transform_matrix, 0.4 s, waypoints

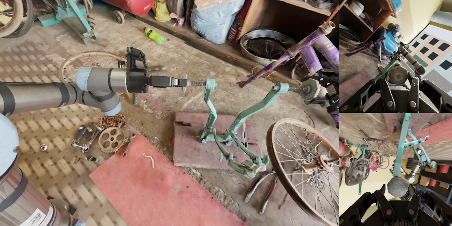R 592 -279 406, -26 97 0, -95 -26 -19, 76. L 497 78 407, 26 -96 0, -67 -19 72, 60. Camera 152 4 751, 54 19 -82, 33 -94 -1
right matrix: 0.178 -0.949 -0.261 0.592 0.053 -0.255 0.965 -0.279 -0.983 -0.186 0.005 0.406; gripper: 0.076
left matrix: 0.698 -0.665 0.265 0.497 0.189 -0.186 -0.964 0.078 0.691 0.723 -0.004 0.407; gripper: 0.060

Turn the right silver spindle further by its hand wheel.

right matrix: 0.182 -0.948 -0.261 0.592 0.055 -0.255 0.965 -0.278 -0.982 -0.190 0.006 0.405
left matrix: -0.098 -0.960 0.264 0.497 -0.030 -0.262 -0.965 0.079 0.995 -0.103 -0.004 0.406; gripper: 0.039
